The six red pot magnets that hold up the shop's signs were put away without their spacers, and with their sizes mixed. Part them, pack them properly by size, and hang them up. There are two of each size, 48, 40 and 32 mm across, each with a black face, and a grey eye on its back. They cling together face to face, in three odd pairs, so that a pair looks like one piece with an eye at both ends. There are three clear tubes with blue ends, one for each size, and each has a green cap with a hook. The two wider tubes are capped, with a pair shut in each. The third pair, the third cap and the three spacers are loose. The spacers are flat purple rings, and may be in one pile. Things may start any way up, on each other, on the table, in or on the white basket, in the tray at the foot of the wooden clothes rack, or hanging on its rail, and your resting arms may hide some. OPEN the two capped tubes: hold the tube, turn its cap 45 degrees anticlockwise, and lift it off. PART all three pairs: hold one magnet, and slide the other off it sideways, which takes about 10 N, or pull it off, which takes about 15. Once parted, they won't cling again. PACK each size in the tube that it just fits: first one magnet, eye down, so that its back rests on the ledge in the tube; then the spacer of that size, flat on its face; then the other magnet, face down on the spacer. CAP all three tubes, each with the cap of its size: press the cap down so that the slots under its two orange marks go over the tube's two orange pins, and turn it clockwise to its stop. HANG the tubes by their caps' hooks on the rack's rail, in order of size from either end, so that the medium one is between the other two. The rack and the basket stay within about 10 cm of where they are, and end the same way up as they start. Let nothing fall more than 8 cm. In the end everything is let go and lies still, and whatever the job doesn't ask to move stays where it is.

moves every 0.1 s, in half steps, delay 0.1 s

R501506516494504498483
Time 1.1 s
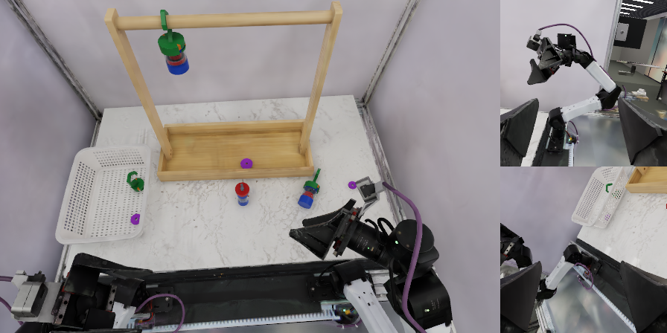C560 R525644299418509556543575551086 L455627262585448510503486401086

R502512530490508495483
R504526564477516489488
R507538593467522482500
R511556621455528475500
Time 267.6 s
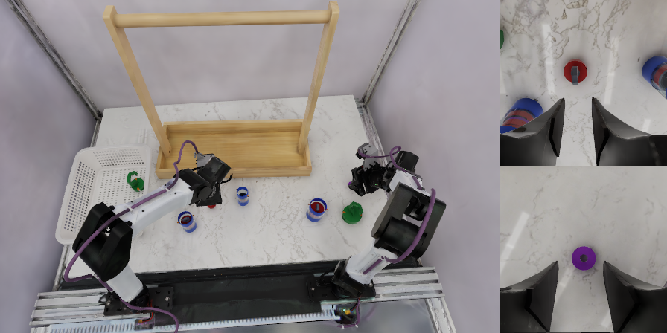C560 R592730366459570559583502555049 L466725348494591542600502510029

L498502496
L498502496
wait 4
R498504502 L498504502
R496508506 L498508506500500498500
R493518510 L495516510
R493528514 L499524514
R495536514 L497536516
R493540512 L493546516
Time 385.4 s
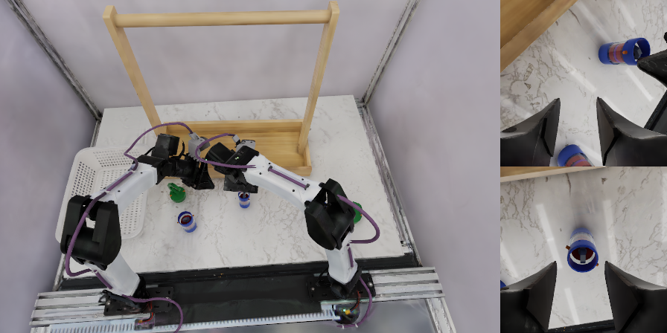C560 R494713353506589545599499490056 L465714360565571527571455447039

R503490456541486510513 L440430498471398520500
R495490454553482515505 L438434498475398521500
R477494449563478520500 L438452498475398521500
R461496450569476522500 L436468498475398521500
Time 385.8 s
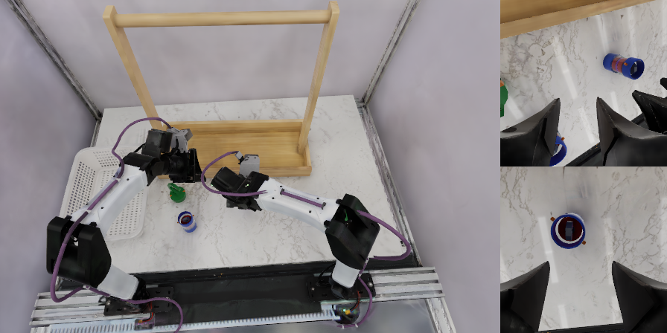C560 R497715340499580560600501500069 L458704360543580541590458489039

R439500454571476522500 L436492498471400524500
R424502459571476522500 L434508496468402526500
R412502471567478520500 L436516496466404528500
R405502476561480520500 L438528496464404528500
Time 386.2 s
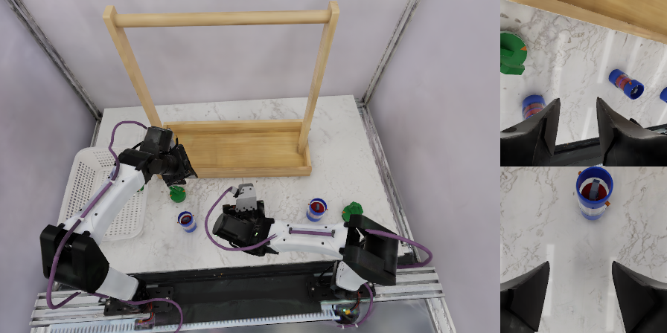C560 R490720328481559579598505520069 L450702359517589542588467533039

R401502488555484517500 L438540496460406528500
R400510490549486515500 L438542492460410528500
R404510494545488513500 L442534493466418528500
R404508496543488513500 L444528493470426528500
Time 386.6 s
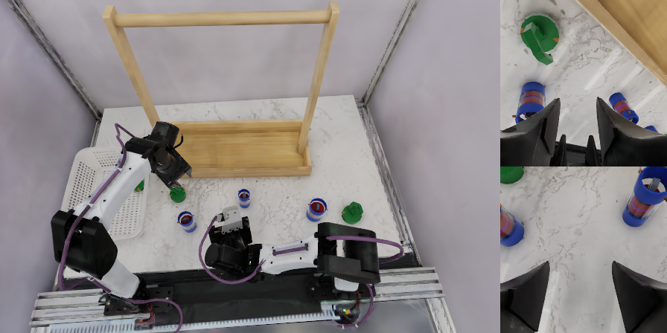C560 R476724323469538587595504532069 L444707359496596527570484570039

R406504498539488512500 L448524495474438527500
R408502501535488512500 L452522497477446523500
R408498501533488512500 L460518498483460521500
R402490502529488514500 L462514500487470519500
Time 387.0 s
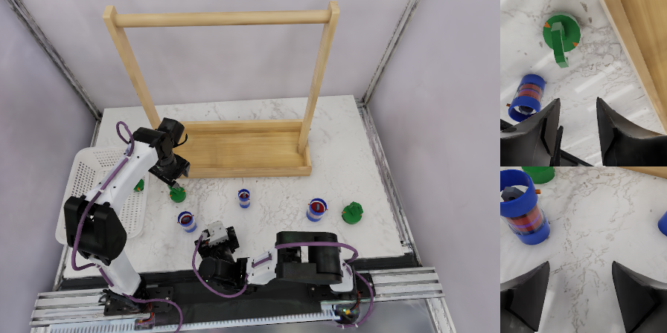C560 R466731322462524589592497539069 L441709359485598514551496586039

R406486502525490514500 L468510498491482517500
R414488501521490513500 L472508500495488516500
R434490502517494509500 L474508500495492514500
R448496501512494507500 L474508500497494514500
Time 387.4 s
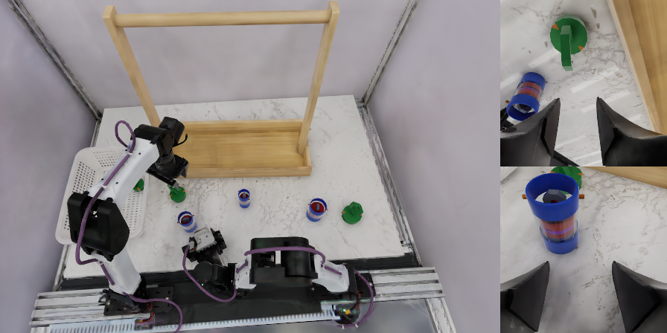C560 R455732322458514590590496543069 L441709359483598511547498588039

R464496500508496504500 L474508502497494514500
R472492500506496504500 L476508503497494514500
R476494501504496504500 L478508501497494512500
R478496499 L484506501497496510500
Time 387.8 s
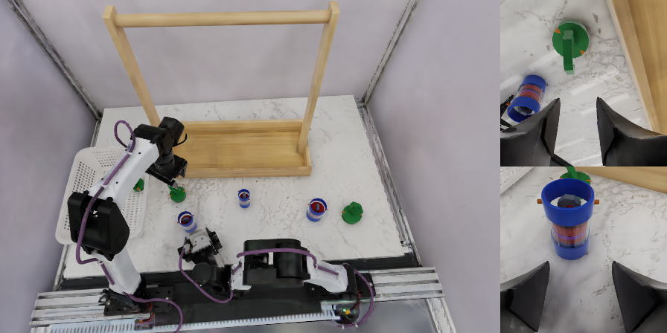C560 R453732322457511590590496543069 L439710360480597510545500589039

R480500499 L490502499498498506500
R480500499
R482502499
R488500499
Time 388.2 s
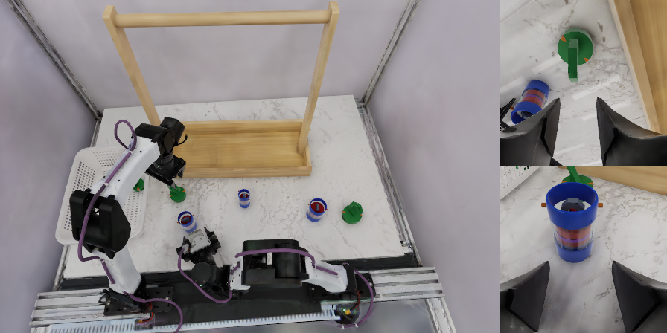C560 R452732322457510590590496543069 L437710360477597509544502590039

R492500498
R494498498
R494500498
R496500498
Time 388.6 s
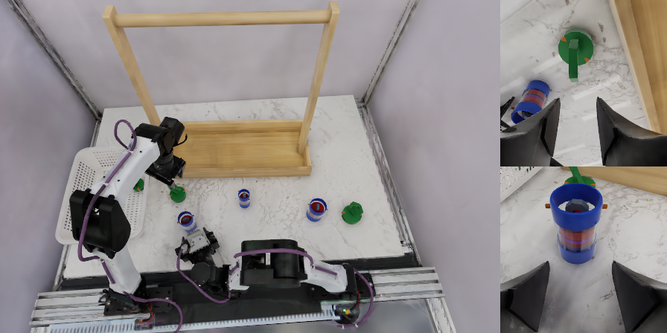C560 R451732322456510589590496544069 L437710359477597509544502590039

hold
hold
hold
hold
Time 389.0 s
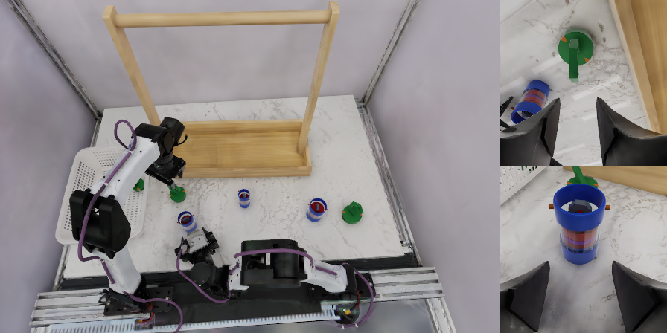C560 R450732322455510589589497545069 L437710360477597509544502590039

R497502510 L498508506502500498500
R493502518 L493516510504500496500
R482502535 L485536509
R477504553 L480556507504500498500
R479504559 L480564501500502498500
R486508561500504494500 L486558503
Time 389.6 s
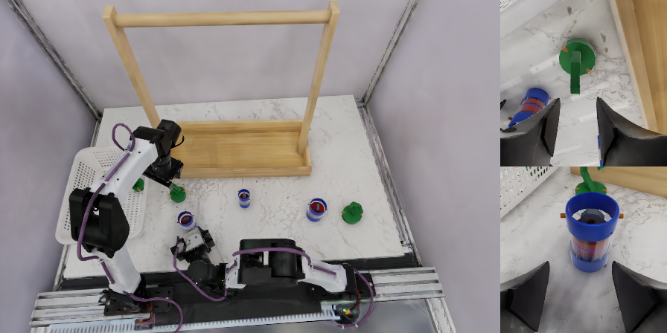C560 R446731326454508588589500546069 L433717359476597507541503591039

R495510546500504494500 L494538506504504498500
R498510532500502494500 L498530502502504498500
R503510520500502492500 L502520498
R505508516498502494500 L502516496
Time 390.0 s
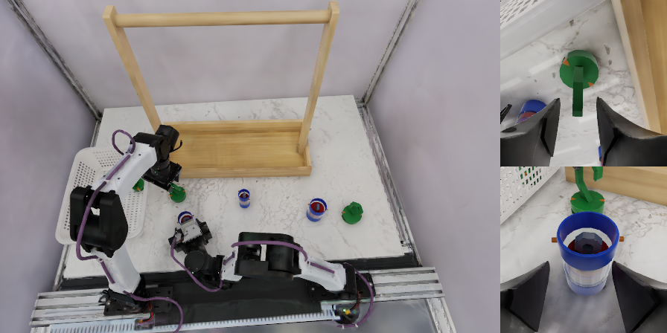C560 R444731330455508589589499545069 L432720361476597509541502591039

R507506516498502494500 L502514494
R507506516498502494500 L502512494
R507504518 L500512492
R507502518 L502510494
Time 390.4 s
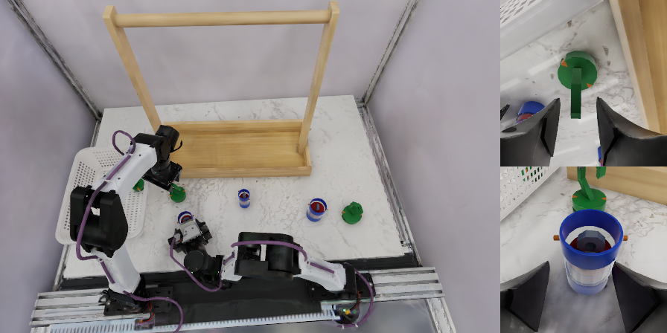C560 R444732330454509588589498546069 L432721360476597509541502591039

R507500516 L502506496
R504498508
R500496502
R498494498
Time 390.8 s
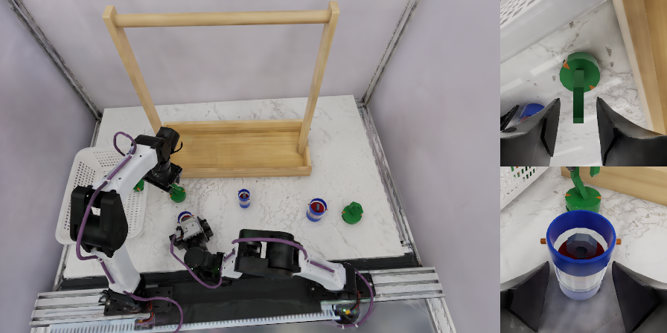C560 R445733332456511589589496545069 L432722360477597509542502591039

R498492498
R498494498
R498494498
R498494498
R498494498
R498494498
R498494500
R498494500
R500494500502502502460 L500498498500500500461
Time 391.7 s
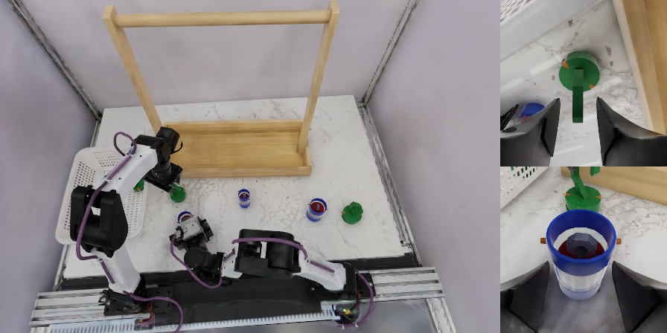C560 R445733332456511589589496545069 L432722360477597509543502590039

R498494500502500502460 L500498498500500500460
R500494500502502502460 L500498498500500500473
R500494502502502502460 L500498498500500500490
R500494502500502504460 L500498500500500500490
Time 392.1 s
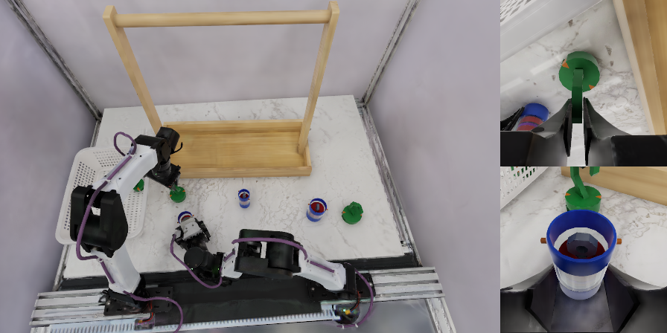C560 R445733332456511589589496545049 L432722360477597509543502590010

R500494502500502502460 L500498500500500500490
R500494502
R500494502
R500494502
R500494502
R500494500
R500496502
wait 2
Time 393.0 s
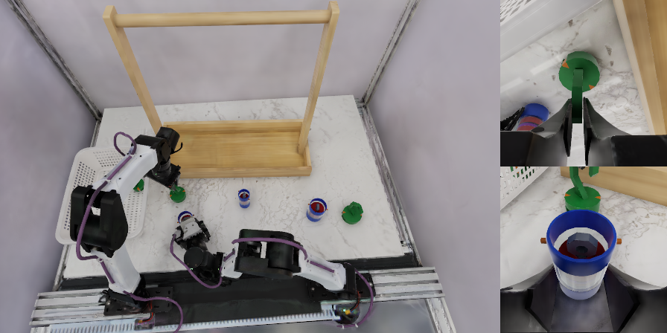C560 R445733332456511589590496544049 L432722360477597509543502590010

hold
L500490496498500500490
L499482490
L503458482494498500490
L507434476494498498490
L516402467496496494490
L519382457499492490490
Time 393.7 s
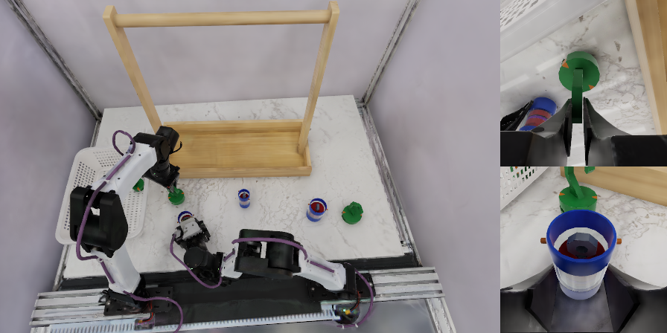C560 R445733332456511589590496544049 L432717357477597504542506590010

L530380434499488486490
L539386418499486484490
L546416405497486482490
L548438405495484482490
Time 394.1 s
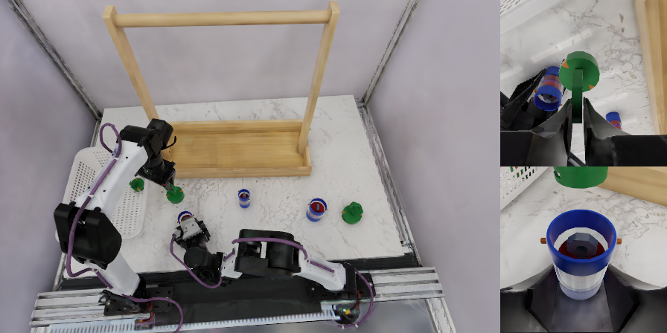C560 R445733332456511589590496544049 L436701348484599505539502592010

L541470418495486484490
L534496426493488488490
L523516445490490491490
L518522463494492494490
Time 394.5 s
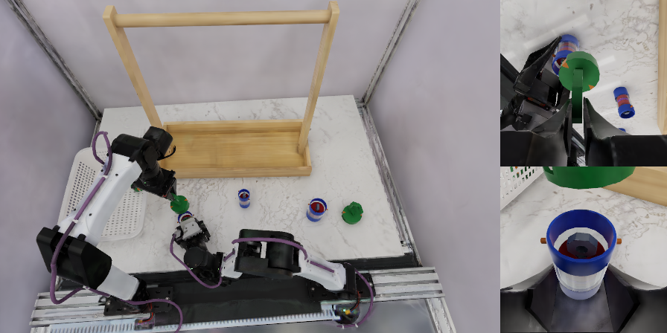C560 R445733332456511589590496544049 L441696337490599504535500594010

L513518481496494496490
L511514489
L510506499
L510504503
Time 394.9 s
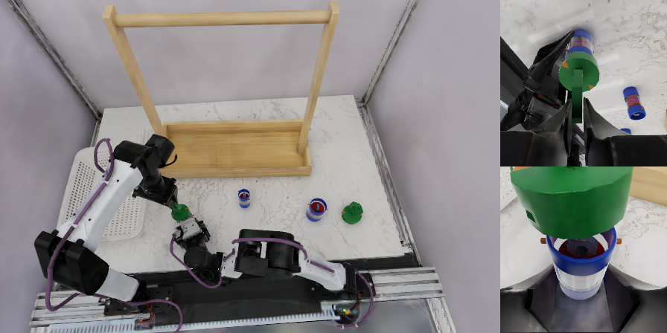C560 R445733332456511589590496544049 L441699333491600500534503594010

L510502503
L510502503
L510502503
L508502502
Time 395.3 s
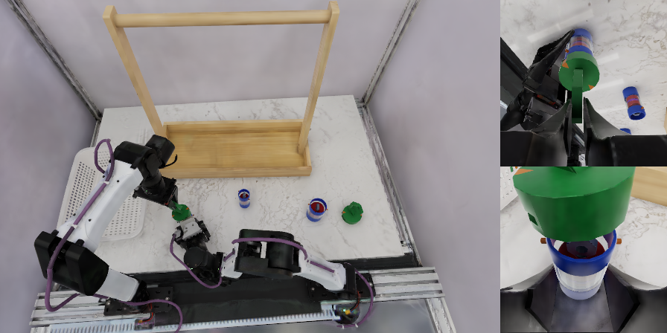C560 R445733332456511589590496544049 L442699333491600501533502594010

L506502502
hold
hold
hold
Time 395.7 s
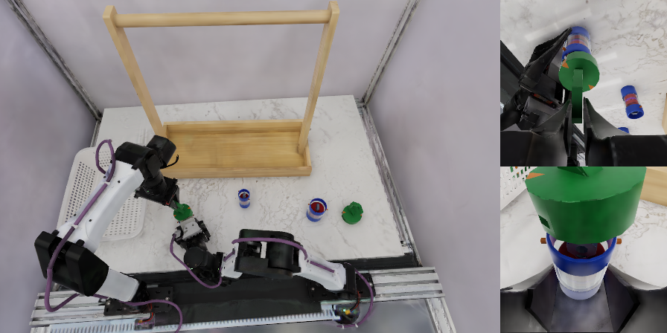C560 R445733332456511589590496544049 L442699334492600501533501595010

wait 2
L494502498
L490504497500502500490
L488506497
L486506497
L488504499
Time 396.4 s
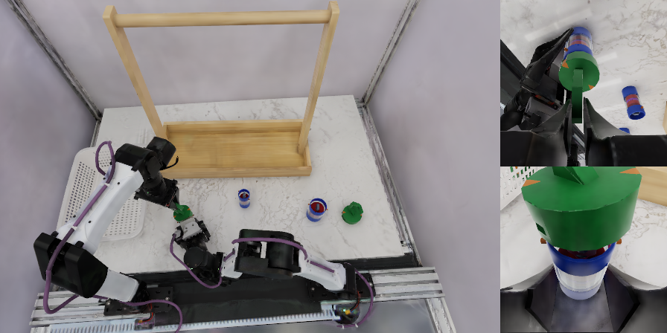C560 R445733332456511589590496544049 L442700333492600501533501595010

L490502501
L492500504
L492500504
L492500504
L492500504
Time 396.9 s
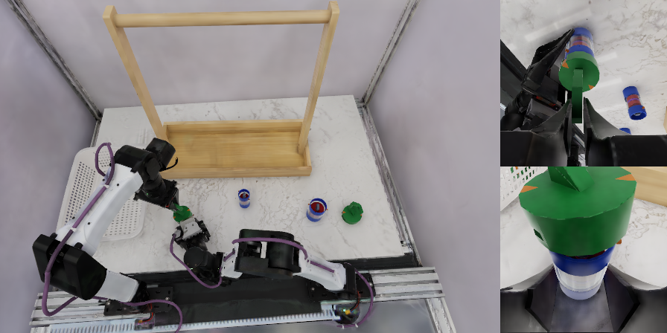C560 R445732332456511589590496544049 L442700332492600502533501594010

L494500502
hold
hold
hold
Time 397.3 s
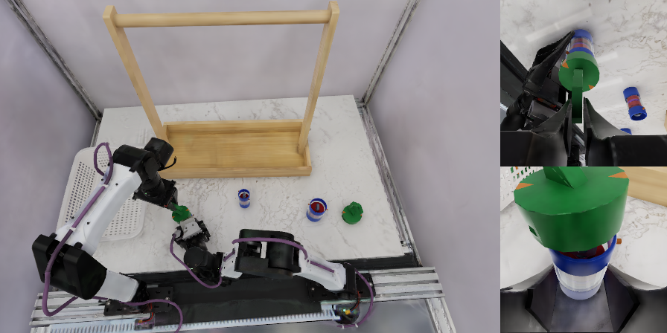C560 R445732332456511589590496544049 L441700333492600502534501594010

L500502502
L500502502
L500508504
L498512504500498500490
L498518502
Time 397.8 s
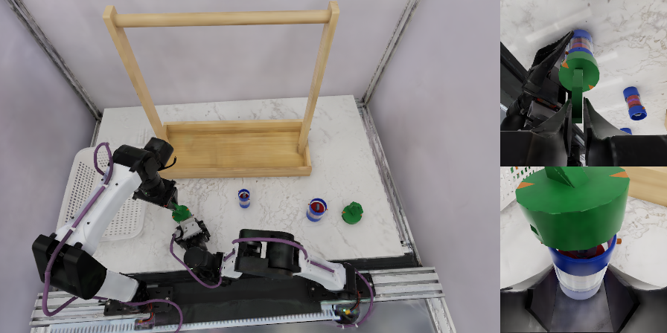C560 R445732332456511589590496544049 L441700333492600502534501594010

L498520500
L500516500
L500512500500498500490
L500506502
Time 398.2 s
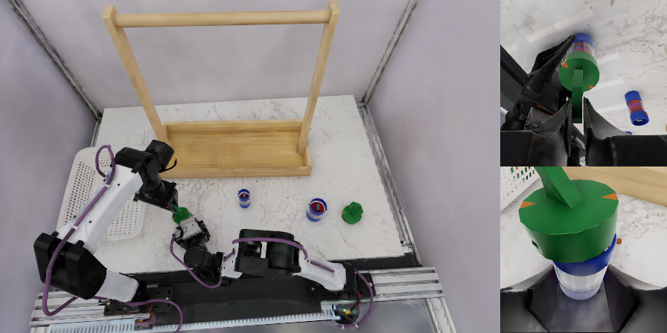C560 R445733332456511589590496544048 L441703333492600501534502594010

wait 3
L502502498
L504502498
L508502496
L510502497
L512502497
L514502497
L514502497
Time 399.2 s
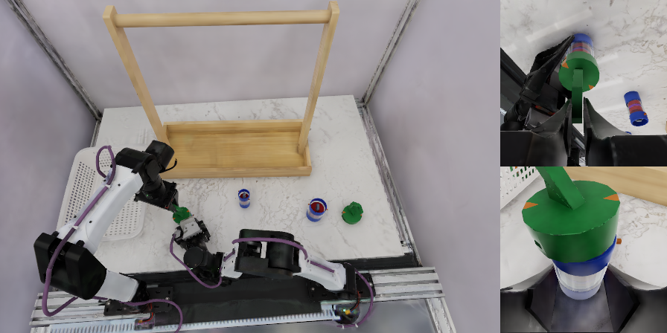C560 R445733332456511589589496544048 L441703333492600501533501594010

L514502497
L510502497
L510502497
L510502497498500504490
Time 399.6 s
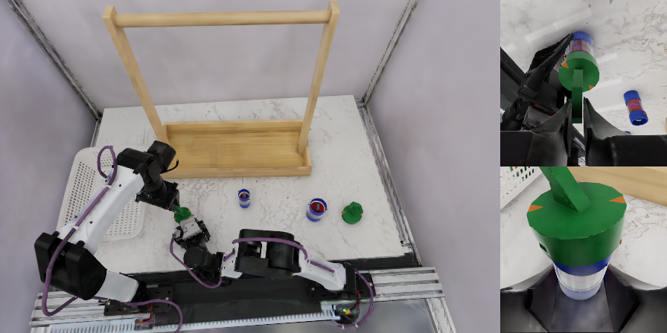C560 R445733332456511589589496544048 L442703333492600502533501594010

L510502497
L510502497499500510490
L510502499501500512490
L512502499501500516490
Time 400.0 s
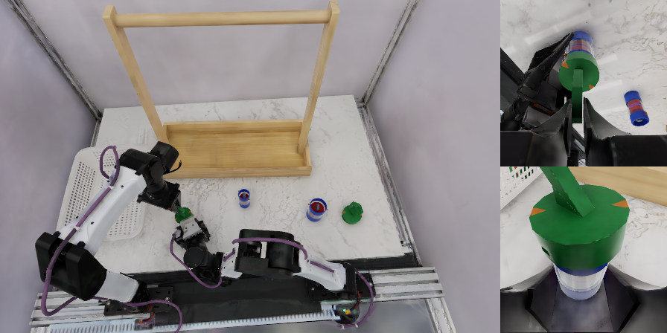C560 R445733332457511589590496544048 L443704332489599503534501594010

L514502501501498518490
L514502503501498520490
L512502503501498518490
L508502502501498514490
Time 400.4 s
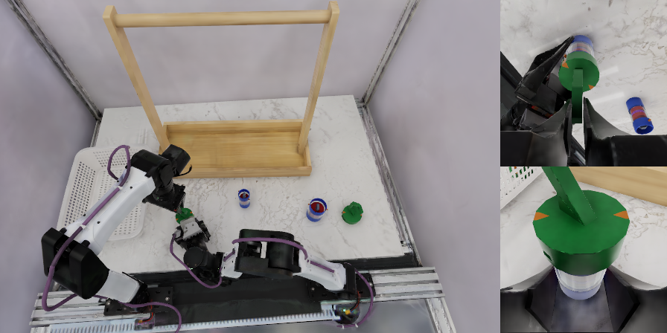C560 R445733332457511589590496544048 L445705332479598505534502594010

L504502502501496510490
L502502504500496506490
L500502504
L500502504
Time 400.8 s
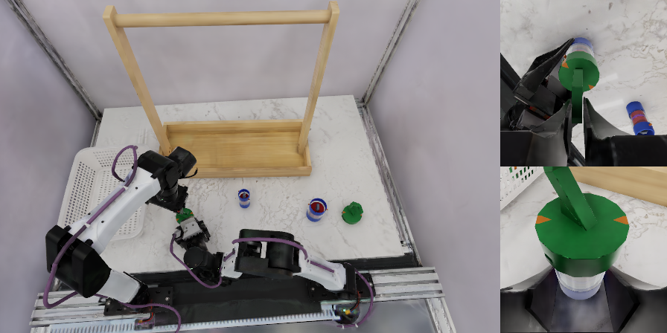C560 R445732332457511589590496544048 L445705332477597506533502594010

L500502504
L500502504
L500502504
L500502504
L500498504
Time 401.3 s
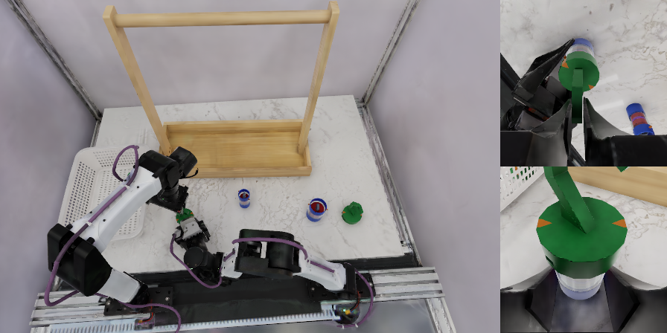C560 R445732332456510589590496544048 L445706332476597505532504595010

L500496502
L500496502
hold
hold
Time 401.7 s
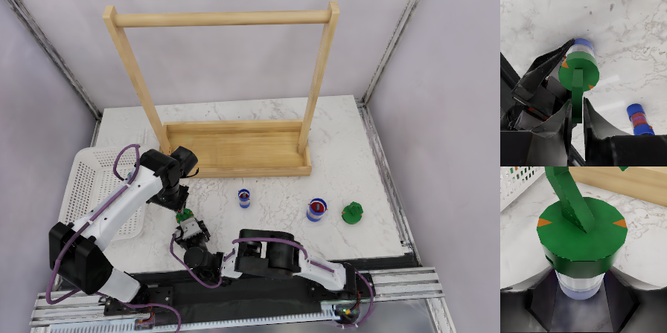C560 R445732332456510589590496544048 L445705332475597504532504595010

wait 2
L498504502
L498510502
L496514502
L496520502
L496520500
L496518500
L496516500
L496516500
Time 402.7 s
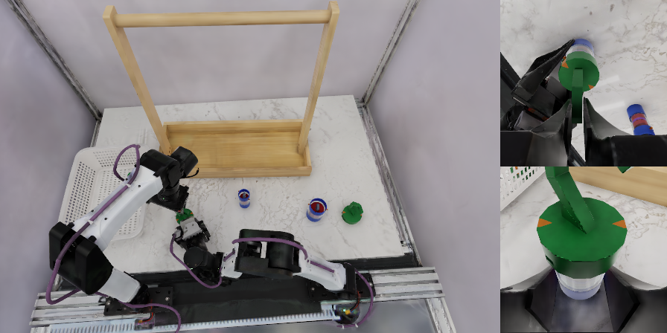C560 R445732332456511589590496544048 L445706332475597504532504595010

L496516500
L496516500
L496514500
L496512500
L496506500
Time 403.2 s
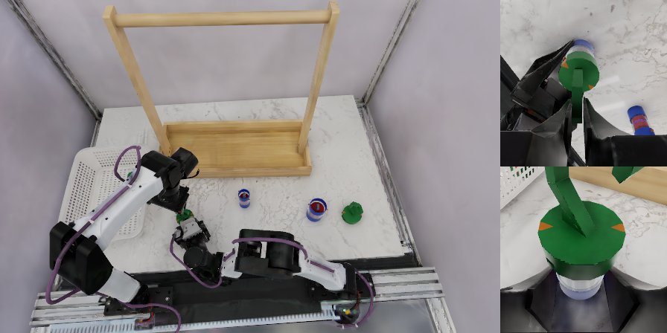C560 R445733332456511589589496545048 L445707332475597504532504595010

L496506500
L496506500
L498506500
L496506500
L496506500
L496506500
L498506500
L498506500
L496506500
L498506500498508502490
L500506500498516502490
L502504500500530502490
L502504502500542500490
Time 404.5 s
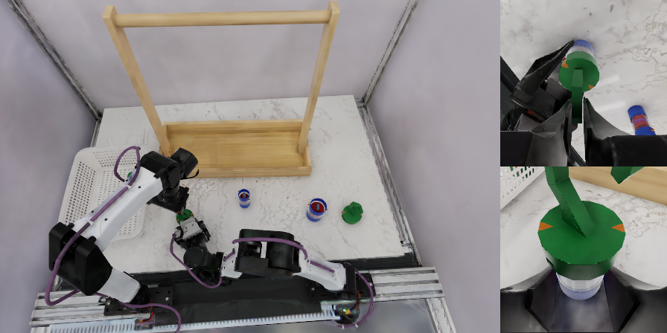C560 R445733332456511589589496545048 L445707332475597505535504594010

L504504502500556500490
L504502502500566500490
L504502502498572502490
L504502502498576502490
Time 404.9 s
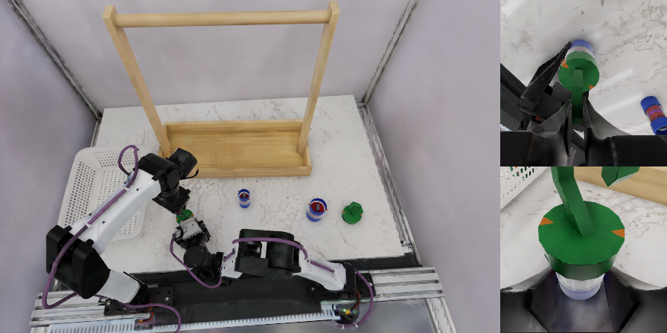C560 R445733332456511589589496544048 L445707332478597511556503583010

L506502500498576502490
L506502500498576500490
L504504498498576500490
L504504496498576502490
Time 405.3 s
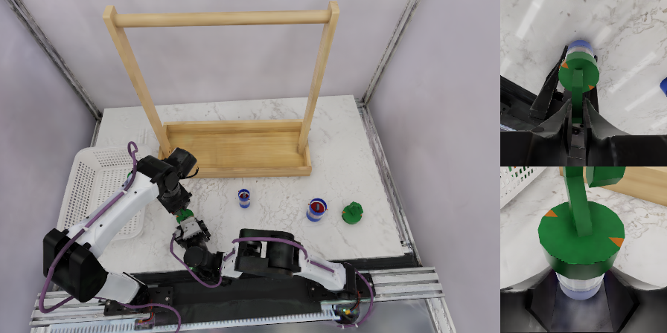C560 R445733333456511589590496544048 L446707333483597518579502561010

L502504494498568502490
L500504494496560502490
L500504494496544502490
L498504492496534502490
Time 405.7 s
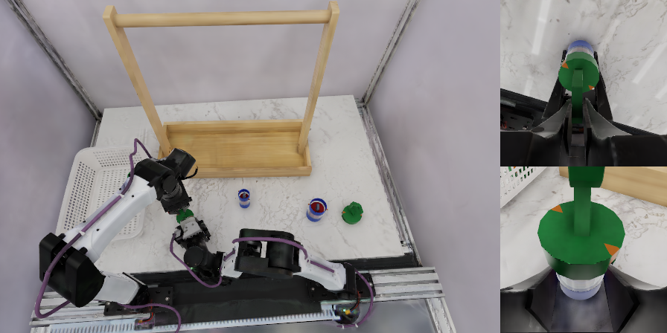C560 R446733333457511590590495543048 L447707333489597522592502540010

R496498498 L496504492496524502490
R494498496 L495504490496520504490
R494500496 L495504490494518504490
R494500496 L495504490494518504490
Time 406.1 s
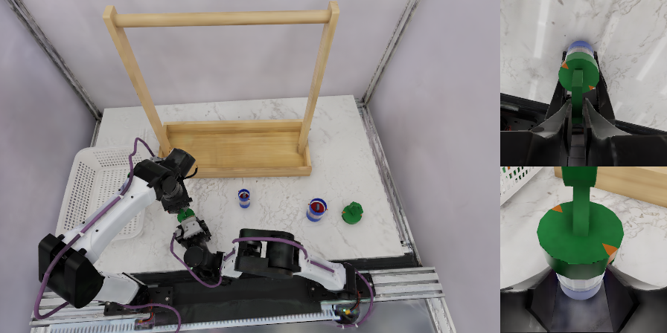C560 R446733333459511590591495542048 L447707334490597523593501536010

R494500496 L495504490494516504490
R494500496 L493504488494514504490
R494500496 L493504488494512504490
R494500496 L493504488494510504490
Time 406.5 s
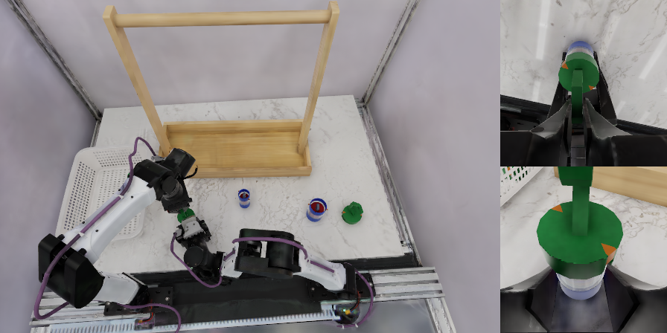C560 R446733333459511590591496542048 L447707334491597524595501532010

R494500496 L495504488494506504490
R494500496 L495504490494502504490
R496500498 L496504492
L496504492
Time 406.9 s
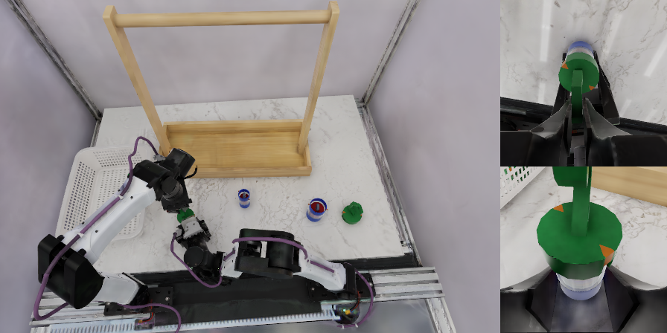C560 R446732333458511590590497542048 L447707334492597524596501528010

L496504492
L496504492
L498502494
L498502494
L498502494
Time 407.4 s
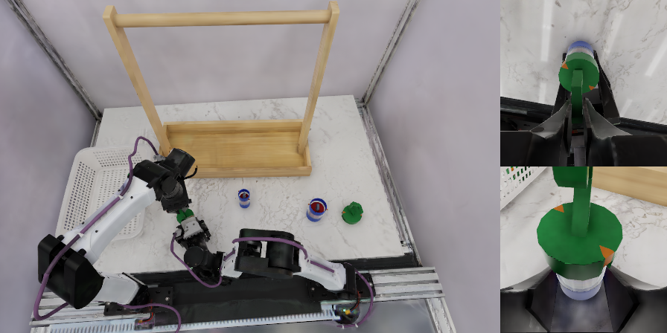C560 R446732333457511590590497543048 L447707333491597524596502528010

L498502494
L498502494
L498502494
L498502494
L498502494
L498502494
L498502494
R502500500502500500522 L498502494
R500500500502500500522 L498502494
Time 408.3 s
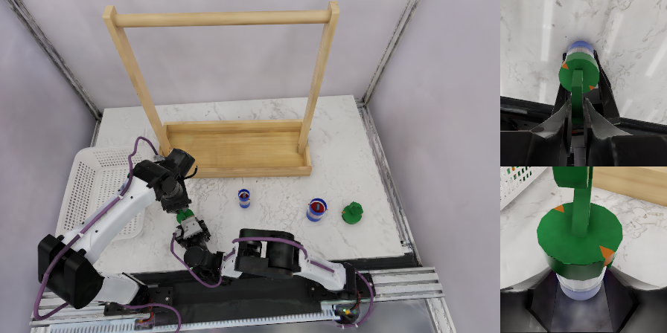C560 R446732333457511590590497543048 L447707333491597524596502528010

R500500500502500500521 L500502494
R510518501498504494500 L500502498
R516534501495506488500 L500502498500494500490
R516538501495506486500 L500502500500494500490
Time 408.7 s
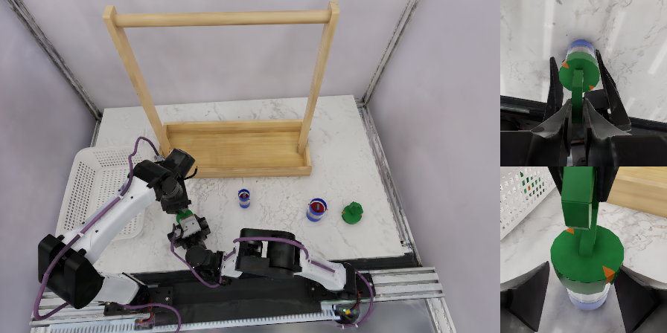C560 R443728333454505588589501546069 L446707333491597523596502526010

R516538501495506486500 L500502500500494500490
R514534501497506488500 L500502500500494500490
R512526501496504492500
R513516487 L496482496498498502490
